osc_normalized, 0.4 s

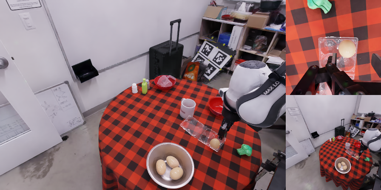R 402 -53 136, -2 0 -100, -6 100 0, 62. Camera 313 486 719, 59 -50 -63, -67 -74 -4

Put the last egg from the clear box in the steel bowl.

[0.004, -0.001, 0.001, -0.002, -0.003, 0.002, -0.40]
